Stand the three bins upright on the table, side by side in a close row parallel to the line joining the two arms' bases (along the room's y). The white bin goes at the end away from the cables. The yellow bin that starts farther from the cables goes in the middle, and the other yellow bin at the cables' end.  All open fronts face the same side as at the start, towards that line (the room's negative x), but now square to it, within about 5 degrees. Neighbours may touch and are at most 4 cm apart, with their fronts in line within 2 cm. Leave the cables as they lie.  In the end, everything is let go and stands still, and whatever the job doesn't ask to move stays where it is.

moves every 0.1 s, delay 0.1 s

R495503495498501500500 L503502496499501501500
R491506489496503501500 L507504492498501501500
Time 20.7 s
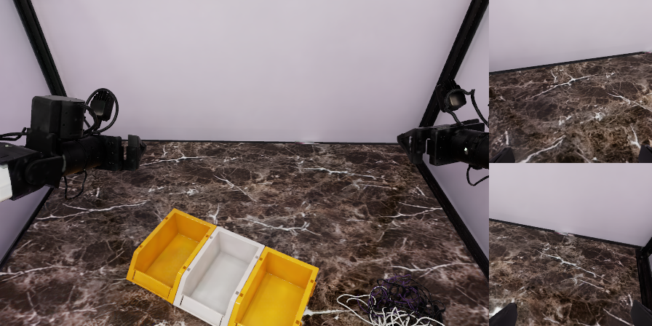C540 R594599390479544587597498524097 L437608392520547586598495480096

R482511479492506502460 L513507485496502502460
R477514470489509503460 L518509479494503503460
R478513467488512503467 L517508477494503503468
R482515466486514503493 L515507475494502504493
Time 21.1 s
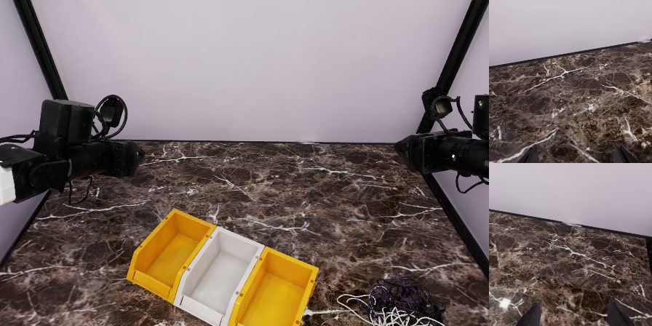C540 R584602383478551583597501525055 L443612387523553582597497475055

R486519466485517503500 L513505475494501503500
R486520465484518503500 L514504473495501503500
R494511475489516502500 L508501481496499502500
R495507475490517502500 L508500481497499502500
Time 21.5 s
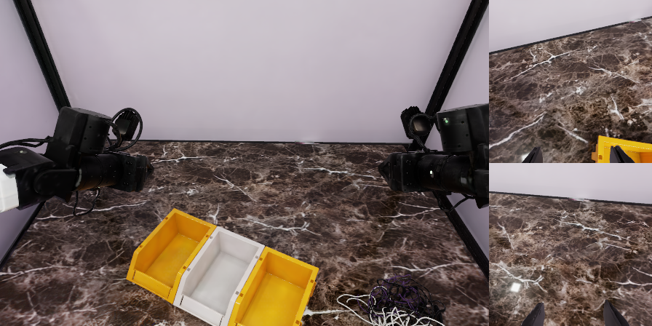C540 R575610371483564575598505518051 L449616380525559577595499470051

R494503476491518503500 L508501481496499503500
R486503472490518503500 L513501477496500503500
R489502479493514503500 L509498482497499502500
R493505479492516502500 L509497484497499502500
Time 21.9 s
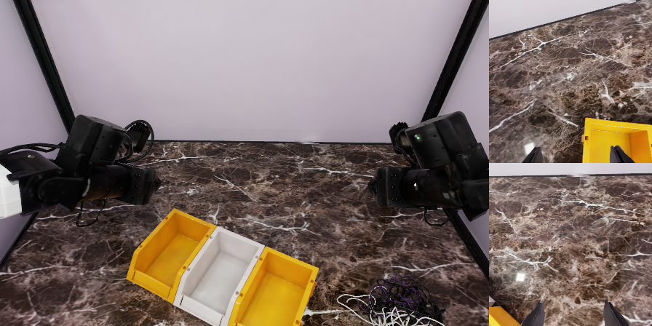C540 R568613363488572569599508509051 L454620373525565572594501466051

R493506477491517502500 L509496484497499502500
R485507472489518502500 L514497481497500502500
R488503478492514502500 L512493486
R491505478492516501500 L512494487498499501500
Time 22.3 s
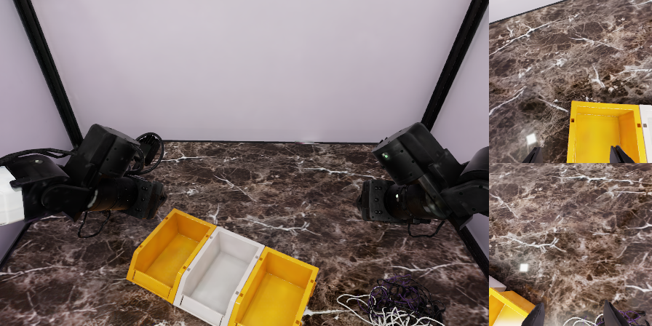C540 R561617354493580560600510499051 L457622366526570567593502463051

R492505476492517501500 L512495487497498502500
R485506472491517501500 L517497484496500503500
R489504478493514501500 L513496488497499502500
R491505478492515501500 L511498487497499502500
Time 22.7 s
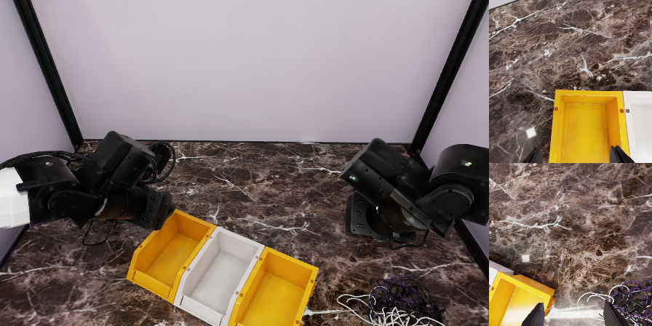C540 R555621346497586551599510489051 L462624361525574562592502460051

R490505476492515502500 L511498486497498502500
R482506471490515502500 L517499482496500503500
R485506475492512501500 L514496488497499502500
R486507474490513501500 L513497488497499502500
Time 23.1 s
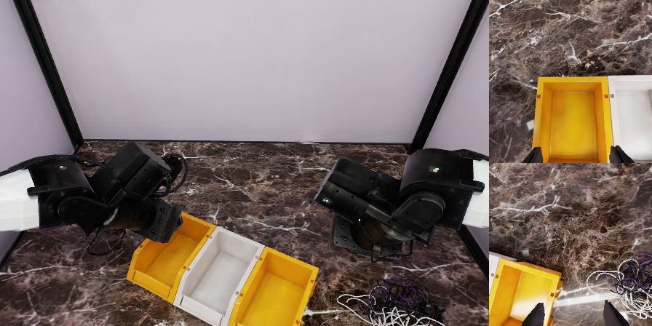C540 R549625339501590544597509479051 L467627355525578557590503457051

R485507472489513502500 L512498487497499502500
R479509466487513503500 L517499482496500503500
R484507473489511502500 L513498487497500502500
R487508474489511501500 L512498488497499502500
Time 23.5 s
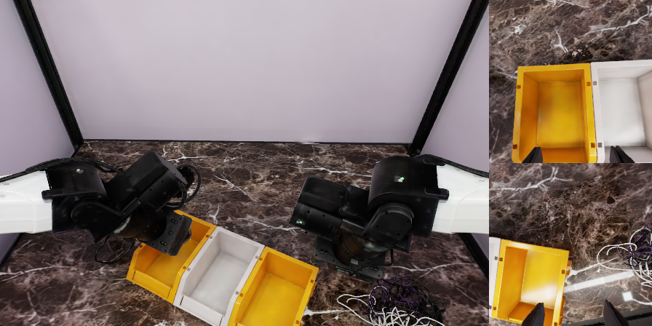C540 R542628331502594534595510469051 L472629349524582552589503454051

R488505476490511501500 L510497489498498502500
R486505475490510501500 L513496488498499502500
R487505476491509501500 L512496489498500502500
R492503481493508500500 L508495493
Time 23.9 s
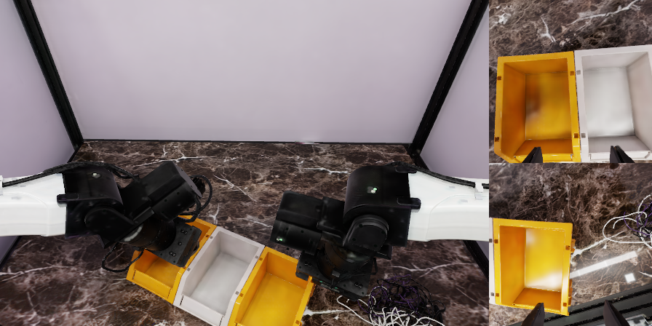C540 R537631325502597526592509461051 L475631345523585548588503452051

R495501484494507499500 L506494495500498501500
R496499486495506499500 L506494496500499501500
R496499488495505499500 L506494497
R498499489496504499500 L506494498
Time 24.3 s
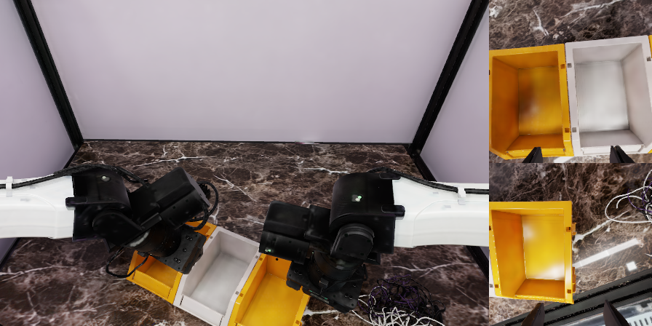C540 R534633321501598520590508457051 L476632343521586546588504452051

R498499490496504498500 L506493498500499500500
R498499490497503498500 L506492498
R499498491497503498500 L505492499
R501498493498503498500 L505492499
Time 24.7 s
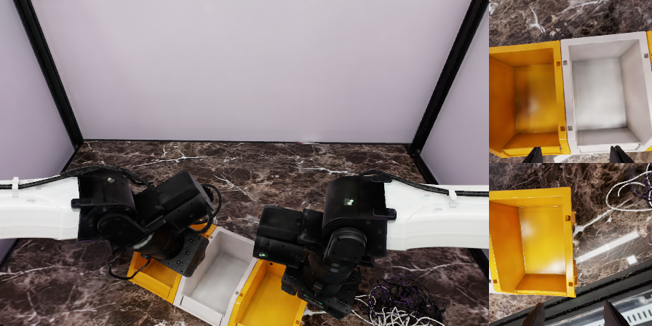C540 R532634319501598517589507454051 L477633342521587545587504452051

R502496494498502498500 L504493499
R502496496 L504492500
R502496496 L503492501
R503496497 L503492501
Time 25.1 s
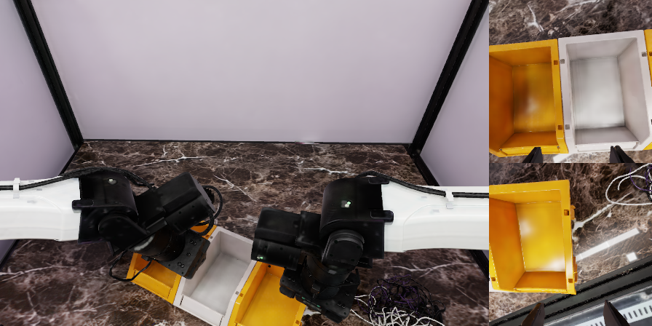C540 R531634318501599516588507453051 L478633341521587545587504452051

R504496497 L503492502
R504495497 L503492502
R504495498 L502492502
R503496498 L501495502
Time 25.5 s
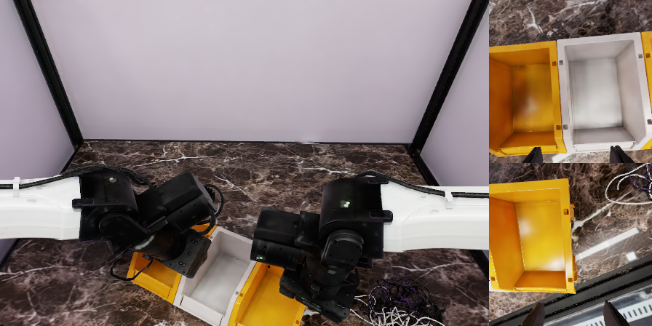C540 R531634318501599516588506453051 L479631341522587545588503452051

R503498498 L499498501
R503500499 L498499501
R502500500
hold
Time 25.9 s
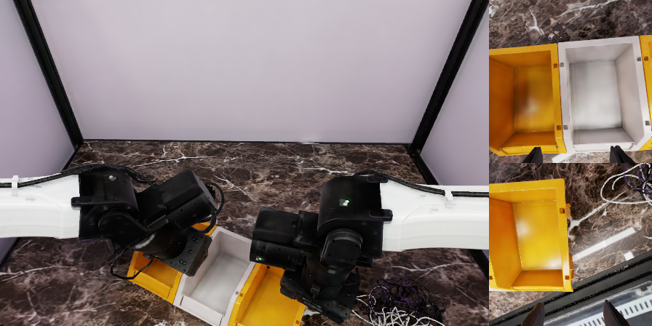C540 R532633317504599515588504453051 L478631341521586546588504452051

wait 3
R499505506
R499511511501498501500
R499525516501497501500
R499538519501496500500
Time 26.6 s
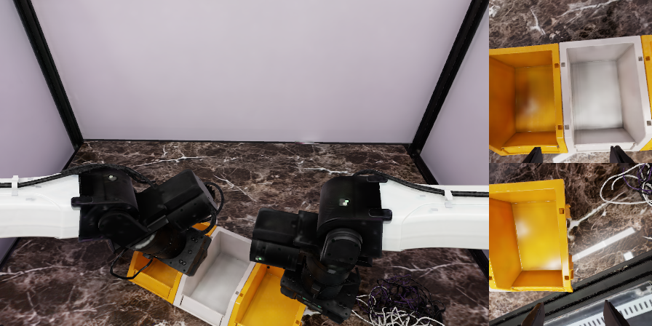C540 R532634318503599516588505453051 L478631341521586546588504453051

R500547521500495500500
R497549519501495501500
R495550517501495502500
R494539512501496503500
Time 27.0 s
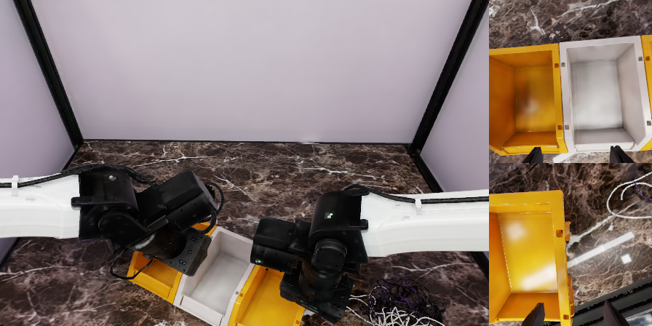C540 R534648323506599515589502454051 L478631341521586546588504453051

R494530510501496503500
R494522508501497504500
R496516506501498503500
R499513505
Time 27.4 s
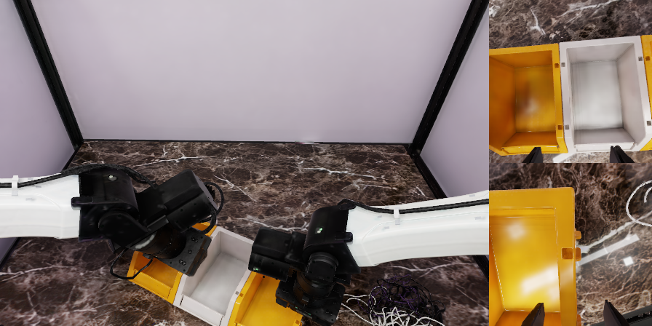C540 R532654325503599516589504455051 L478631341521586546588504453051

R501510503
R503509503
R504509503
R504509502
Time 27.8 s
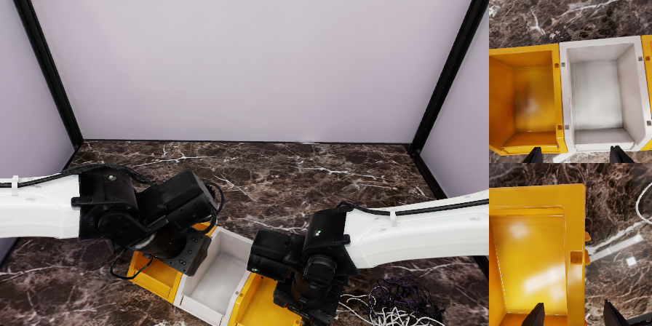C540 R531655325502599516589505455051 L478631341521586546588504453051

R504507502
R502506501
R502506501500498500460
R503505501500498500460
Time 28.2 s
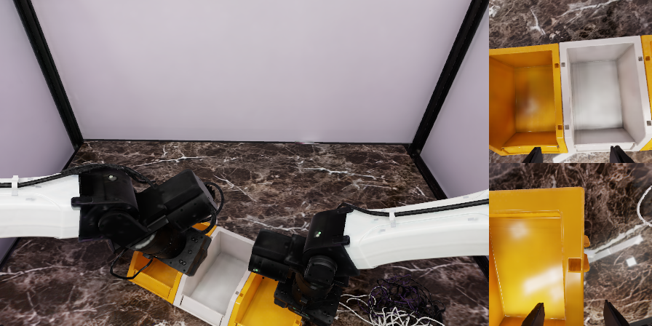C540 R532656325502599516590505456038 L478631341521586546588504453051

R502504501500499500463
R501502501500499500488
R502501500499500499492
R502501500499500499492
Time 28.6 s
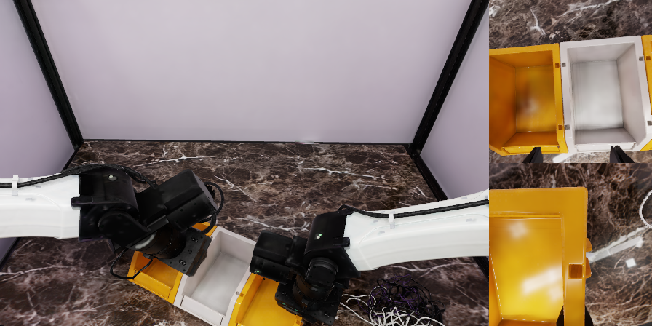C540 R532657326502599516590505457009 L478631341521586546588504453051

R501501500500500500492
R501495500
R501490500
R501475500
R501461500
R501460500
R501450500
R502445499
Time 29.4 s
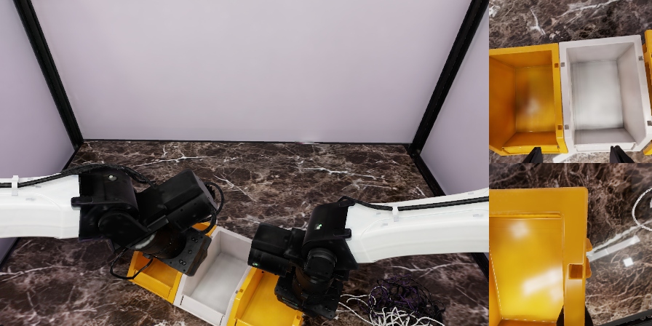C540 R532651326503599516590504457009 L478631341521586546588504453051

R503442499
R504442500
R505444501
R513456513500497501492 L502501500
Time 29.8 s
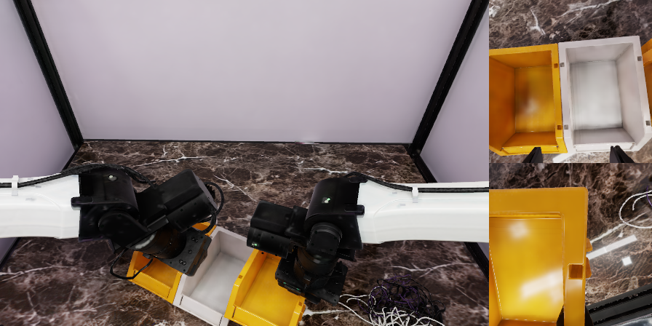C540 R531639326503599515590504457009 L478631341521586546588504453051

R521467524500493501492 L504501499
R528478534500491501492 L508502497
R528482537501488502492 L512504496499499501500
R526485535501486502492 L516507494
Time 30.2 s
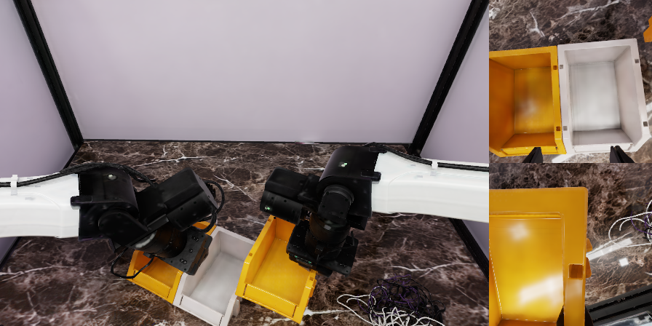C540 R539634337504599515591502460009 L480630341522586546588503452051

R517488522501487502492 L512509495
R514489524502486503492 L511511494499498503500
R514489526502486504492 L511510494500497503500
R517488533502485505492 L516510493500497502500
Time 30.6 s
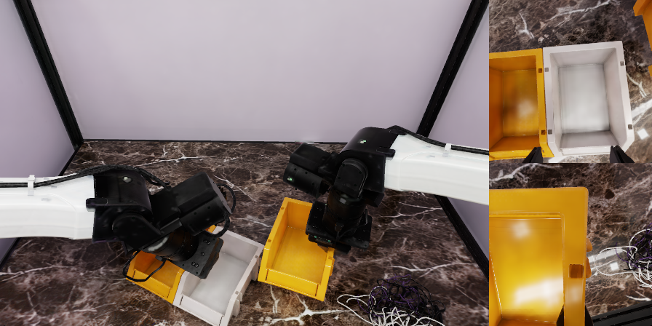C540 R546634344505599512595499470009 L485631340523586545588502452051

R513487529503489505492 L511510494500497503500
R512486529503488505492 L510511495500497503500
R510486530503486505492 L511510495501497503500
R513486536503485506492 L514510494501497503500
